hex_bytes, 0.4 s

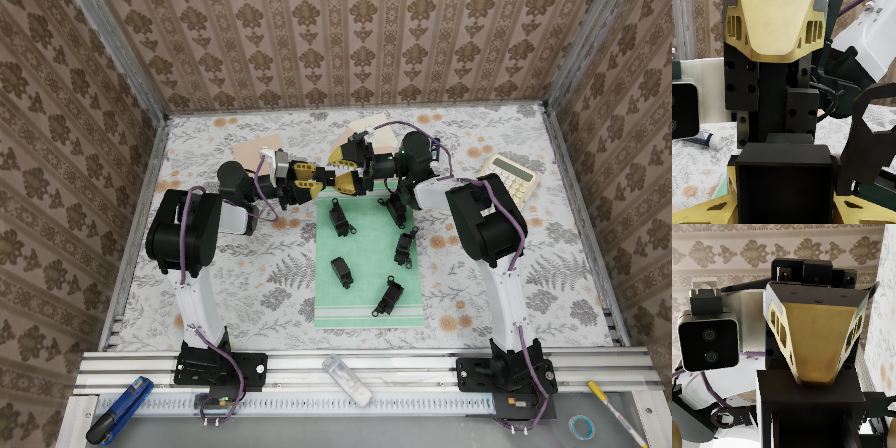R -44 763 548, -99 -6 -13, -5 100 -3, 78. L -85 773 535, 99 -5 12, 11 -8 -99, 30. Camera 943, -5 88 48, 100 5 0

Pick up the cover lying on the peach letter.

8008008008008008002C47F78068078087F77F3FFF
